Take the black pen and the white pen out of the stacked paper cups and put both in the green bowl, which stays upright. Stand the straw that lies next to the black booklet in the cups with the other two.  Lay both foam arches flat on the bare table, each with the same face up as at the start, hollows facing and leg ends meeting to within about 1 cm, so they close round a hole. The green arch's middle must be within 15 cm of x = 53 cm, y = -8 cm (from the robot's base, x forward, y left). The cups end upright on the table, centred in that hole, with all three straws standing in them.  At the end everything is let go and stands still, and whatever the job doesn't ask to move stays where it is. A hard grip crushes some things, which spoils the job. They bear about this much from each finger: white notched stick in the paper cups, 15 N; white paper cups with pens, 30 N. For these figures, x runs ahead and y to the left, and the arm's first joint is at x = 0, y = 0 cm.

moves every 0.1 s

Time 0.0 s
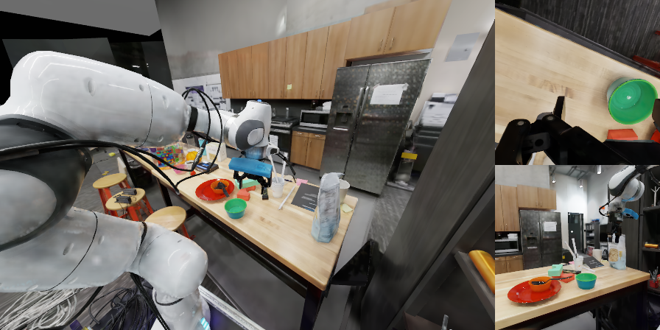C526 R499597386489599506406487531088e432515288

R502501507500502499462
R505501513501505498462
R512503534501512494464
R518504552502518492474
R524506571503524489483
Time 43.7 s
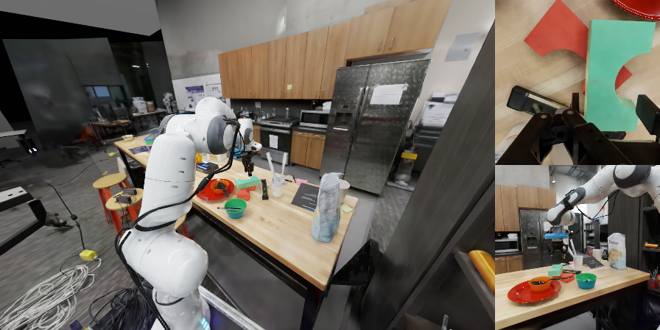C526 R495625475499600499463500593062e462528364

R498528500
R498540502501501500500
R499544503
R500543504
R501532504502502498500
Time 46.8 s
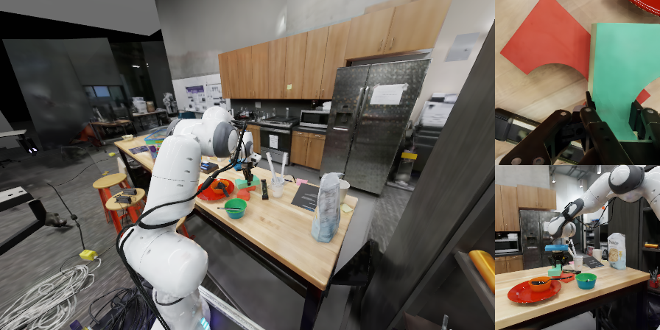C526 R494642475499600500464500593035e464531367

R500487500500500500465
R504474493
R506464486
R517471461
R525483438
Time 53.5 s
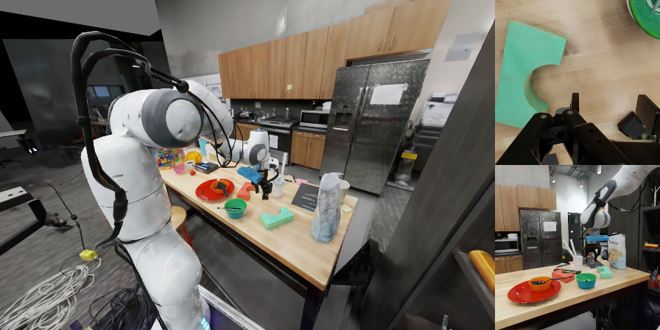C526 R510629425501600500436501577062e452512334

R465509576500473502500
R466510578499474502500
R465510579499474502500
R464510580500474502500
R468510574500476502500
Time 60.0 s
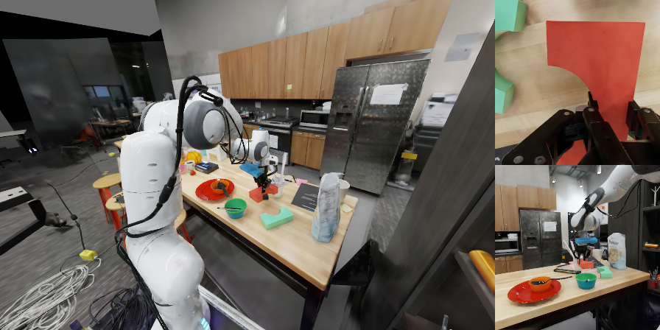C526 R515634437500600498444501583030e460517345

R522520461501526500490
R513514475501520500490
R504506488502512500490
R499500497502507500490
R497497501502505500490
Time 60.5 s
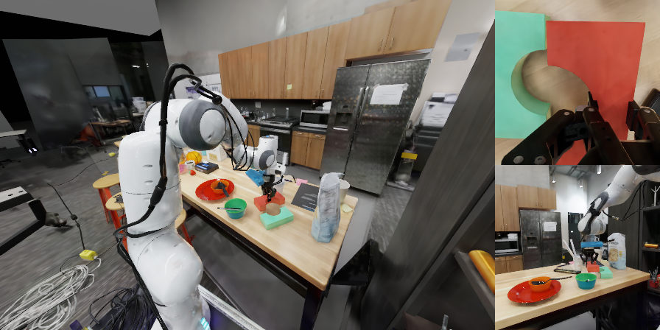C526 R520640428499600498460501592030e461517344

R497496502502504500490
R497496502502503499490
R497496501501503499490
R497497501
R497498501
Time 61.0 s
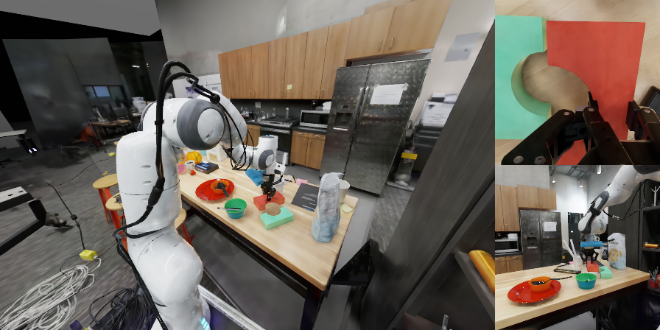C526 R520639429500600499463500593030e461516343

R498499501
hold
hold
hold
hold
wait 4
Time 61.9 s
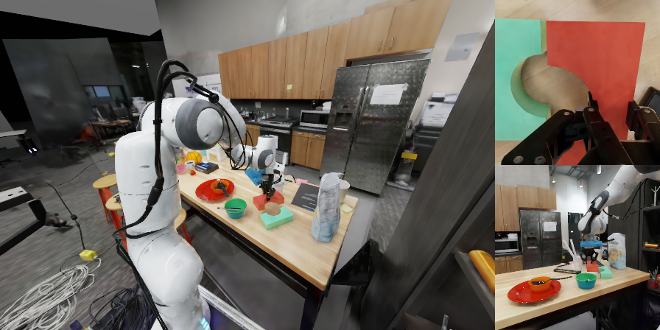C526 R520638429500600500464500593030e460516343

R501507500
R501514499
R501524498
R501532498
R502532498
R502529499
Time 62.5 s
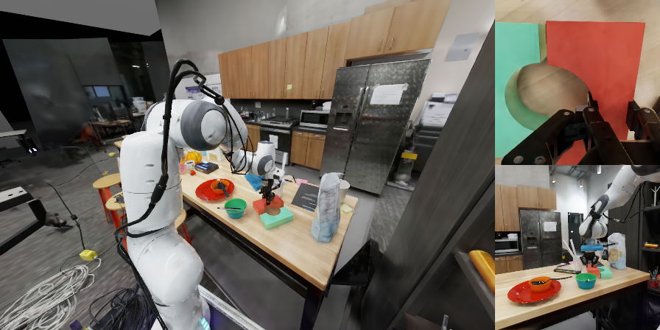C526 R519646427500600500464500593030e462517344

R504521498
R504514498
R505509497
R505507496
R504505497
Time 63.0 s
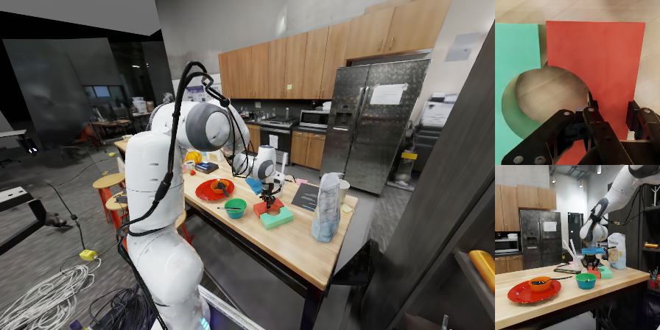C526 R520650426500600500465500594030e464518346

R503505498
R503504499
R503504500
R503503500
R503503500
R503503500
R503503500
R503502500
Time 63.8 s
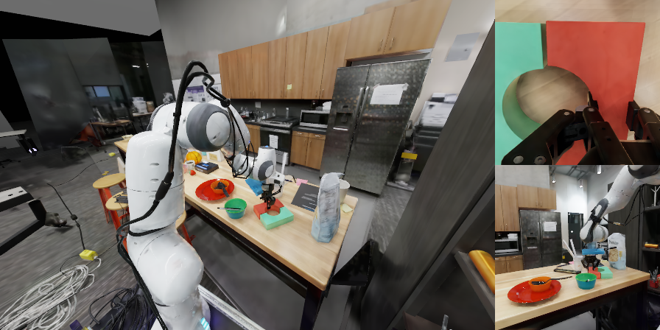C526 R520650426500600499464500593030e464518346

R502501500
R502501500
hold
hold
hold
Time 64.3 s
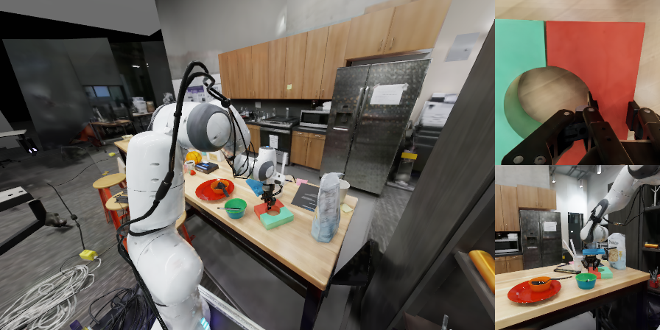C526 R521651426500600499463501593030e464519346

hold
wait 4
R499499501500500501518
R499499500500500501518
R499499500500500501518
R499499500500500501512
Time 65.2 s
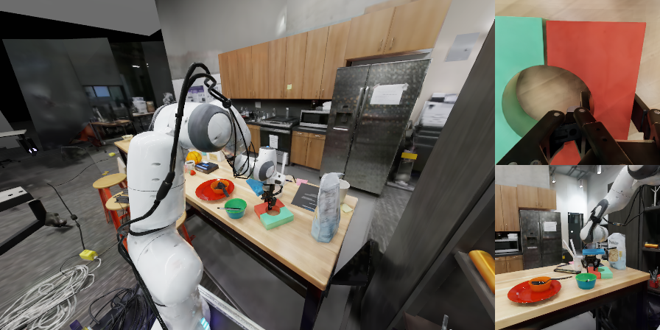C526 R521651426500600500463500593047e464519347

hold
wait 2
R498499499
R498499499
R498499499
R498499499
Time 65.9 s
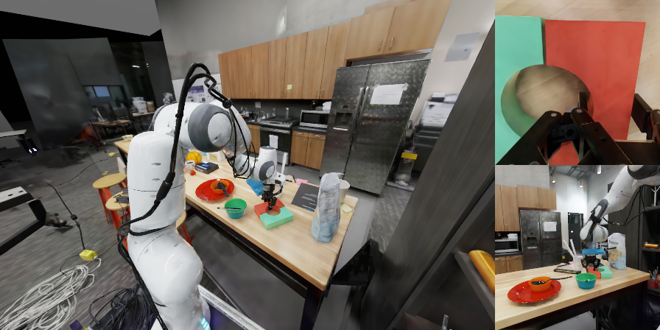C526 R521651426499600500463500593049e465519347

hold
hold
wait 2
R500494499
R500488499
R500474499
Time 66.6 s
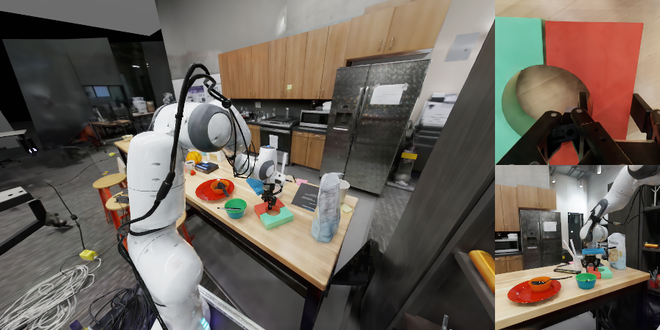C526 R521650426499600499463500593049e464518346

R500460499
R502452508501503492539
R503450517502506485539
R505459531503511474537
R501475526503510477528
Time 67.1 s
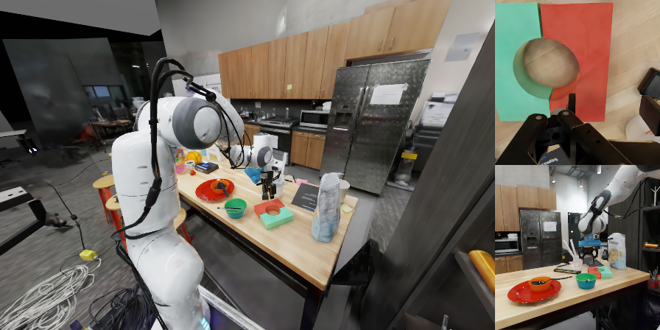C526 R523634432513599500469504595072e459515342

R501484536505511474520
R502492529505509479512
R507491536507510474500
R507494532507508480500
R509492544509510474500
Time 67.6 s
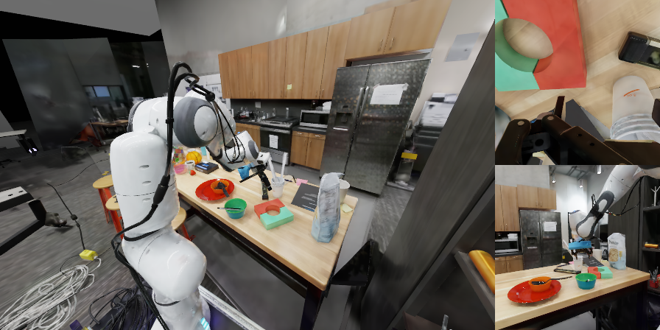C526 R524628441542591500482508598088e456516344

R510492547510510472500
R510492550510511470500
R506495542509509476500
R505498534507506482500
R505501522505503489500
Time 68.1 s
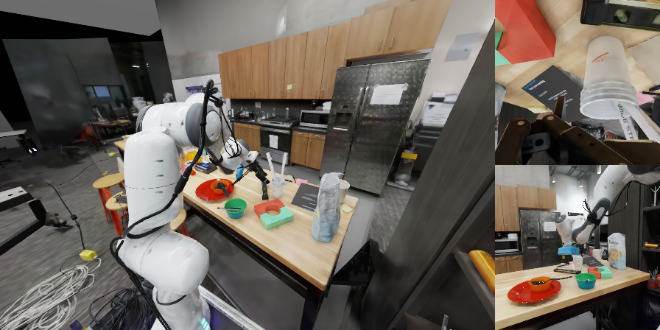C526 R526624454567574502495502600088e456519352

R505502514503501494500
R504503509502500497500
R502502507502500498500
R500503506
R498504506
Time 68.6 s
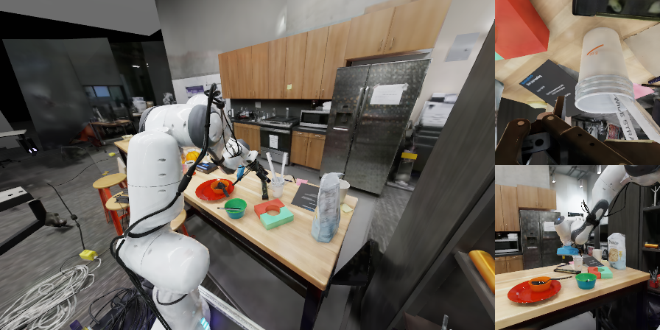C526 R527623456569572502496501600088e456520354

R498505506
R498504505
R499503503
hold
hold
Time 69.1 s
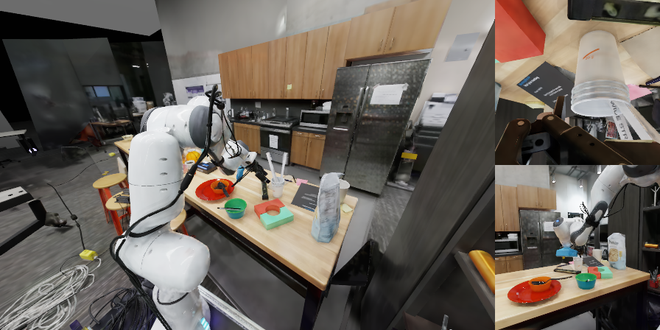C526 R527625457570571502496500600088e456521355

hold
hold
hold
hold
hold
hold
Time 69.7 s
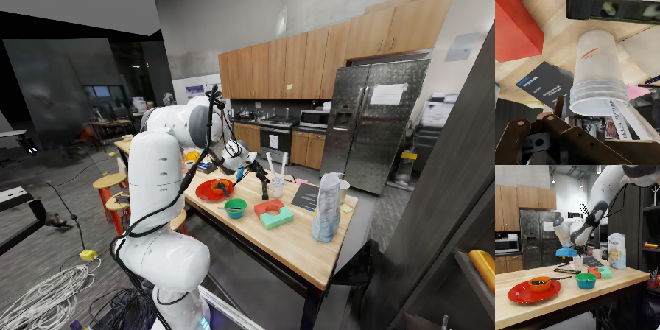C526 R527625457570571503496500600088e456521355

R505505499
R510509499
R517518499
R523525500
R526529502
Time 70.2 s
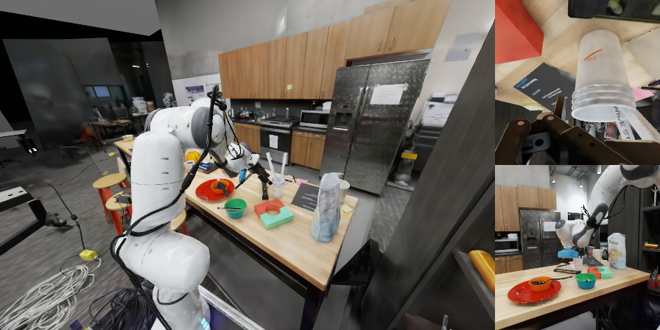C526 R531629456570571503495500600088e458522357

R528530504
R525527505
R522523506
R519518506
R516515505
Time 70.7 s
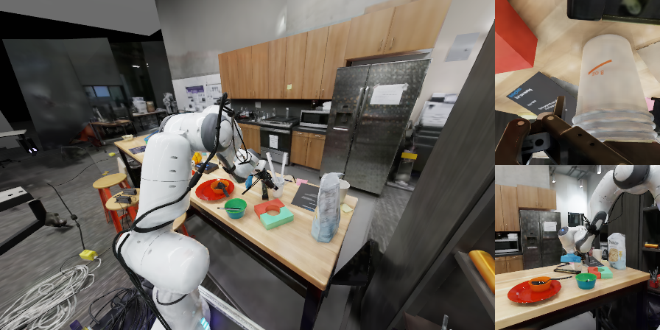C526 R539638457570571503495501600088e462526362

R512510505
R507506504
R504503504
R503501503
R502501502
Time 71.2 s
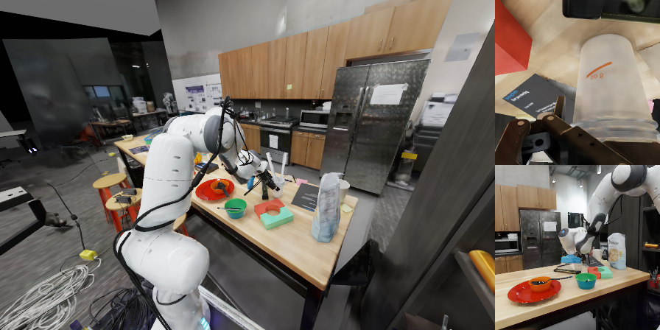C526 R541639457570571503495500600088e463528363

R502501502
R502502501
R502502501
hold
hold
hold
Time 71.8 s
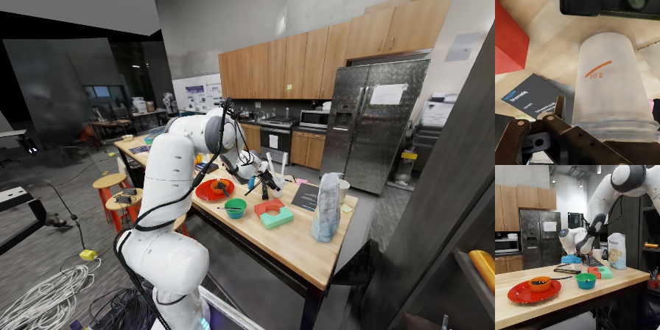C526 R542640458570571503496500600088e464528364

hold
hold
hold
hold
hold
R500499499500500499487
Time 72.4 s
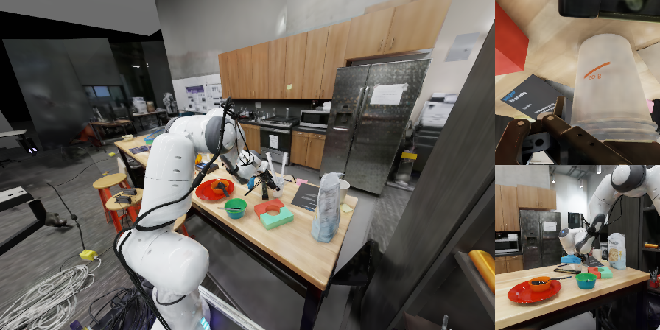C526 R542640458570571503496500600087e464528364

R499499500500500499487
R499499499500500500489
hold
R499495499
R499490499
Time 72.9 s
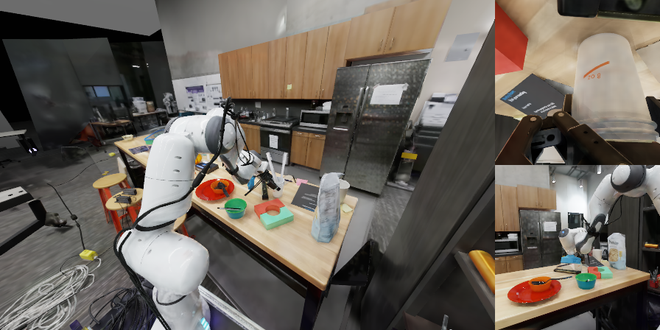C526 R542640458570571504495500600074e464528363

R499482499
R499474498
R498463496
R498455495
R495453483
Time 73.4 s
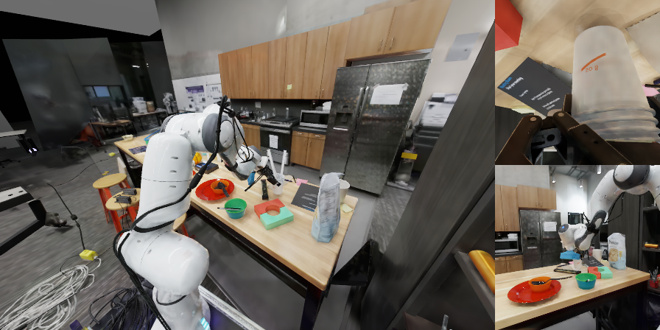C526 R542631460570571505495497600074e462526360

R491455472497501500500
R485464455496501501500
R479473440496501501500
R475480429496500502500
R472484422497500501500
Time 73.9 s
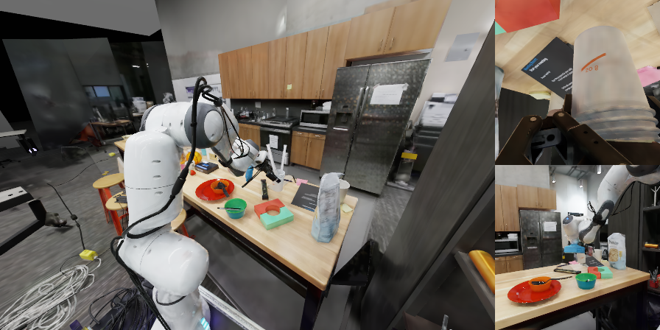C526 R539620448571571504496498600074e457518348

R470490416
R469496413
R470503418
R472507424
R477505441
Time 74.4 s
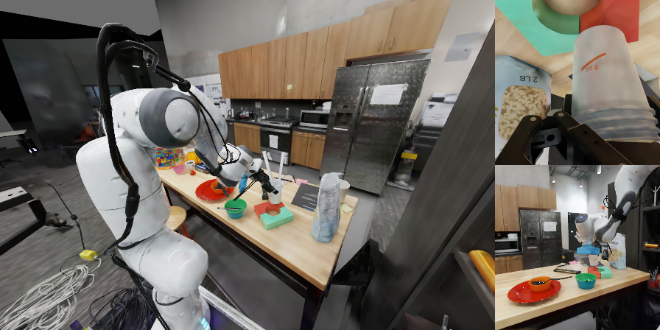C526 R531621422571570502496502600074e449511331

R483503456
R489499473
R493497484
R496496491
R498496494
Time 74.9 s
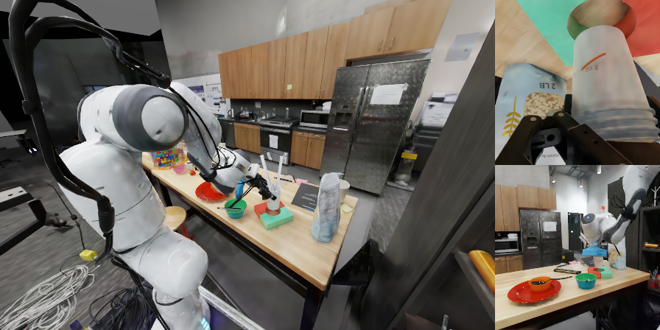C526 R528622414571570502496501600074e446510324

R498496495
R498497495
R499497495
R499497496
R499498497
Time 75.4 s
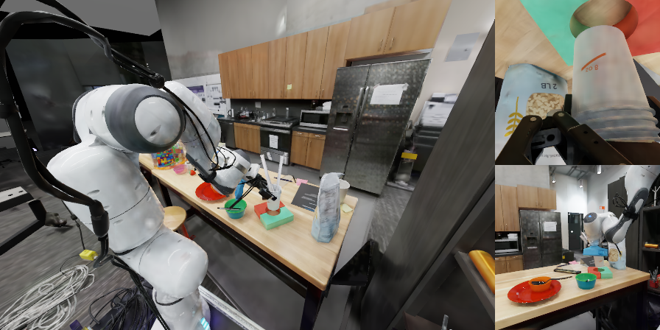C526 R528622413571571503496500600074e446510322

hold
hold
hold
R500501502
R500501502
R500501502
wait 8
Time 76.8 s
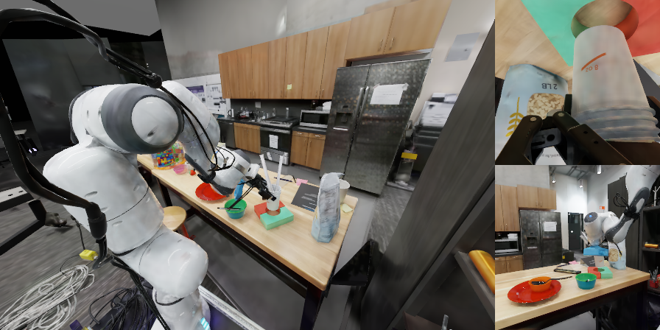C526 R527622413570571504495500600074e445510321

hold
R501499501
R501499501
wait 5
R501503501
R501507502
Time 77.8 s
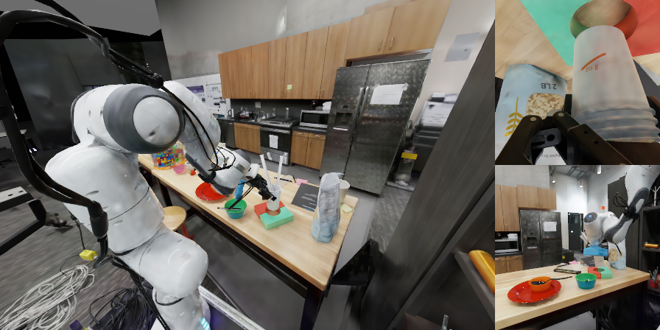C526 R528622413570571503495500600074e446510322

R501512504
R501515505
R501518505
R500520505
R499521505
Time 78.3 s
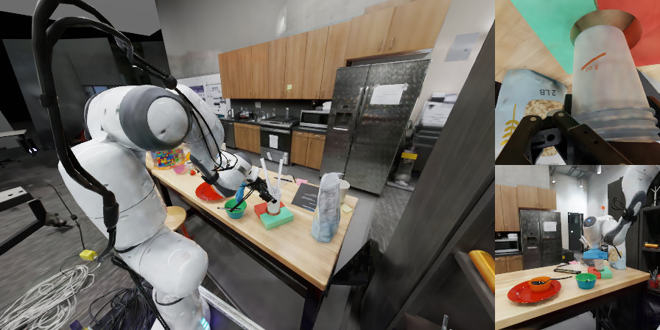C526 R528627413571571502495502600074e448510326

R499522505
R498522505
R498521505503501501500
R498517504503501501500
R498514504503501501500
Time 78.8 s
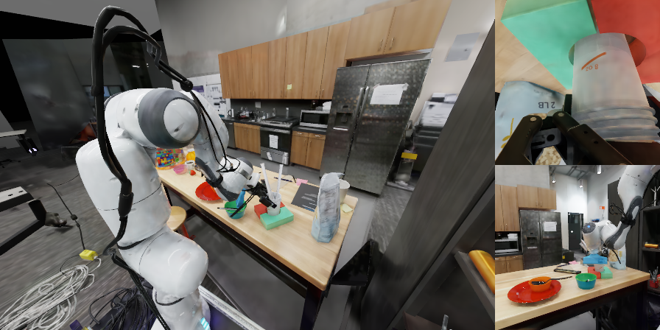C526 R528634413571570501495503600074e451511331

R498511504503500501500
R498509504503500501500
R498509504503500501500
R498508504503500501500
R498507503503501501500
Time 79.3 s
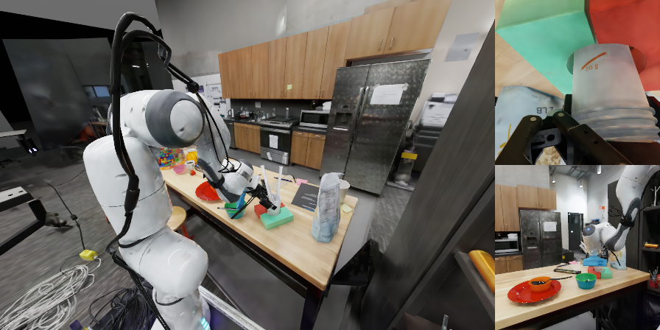C526 R528637414571570501495503600075e452512334

R498505503503501501500
R498504503503501501500
R497503503503500501500
R497503502503500501500
R497502502
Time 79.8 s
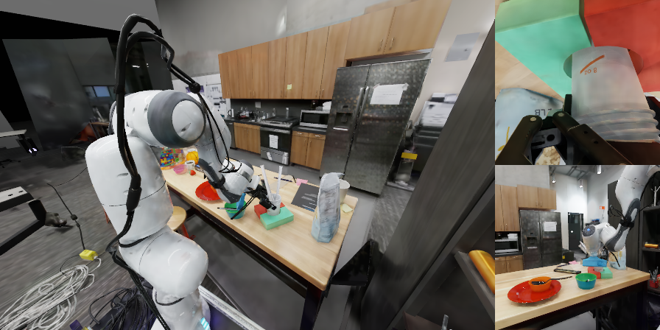C526 R528637415571570502495501600075e452512334

R498502500
R499502499
R499501498
R500501498
hold
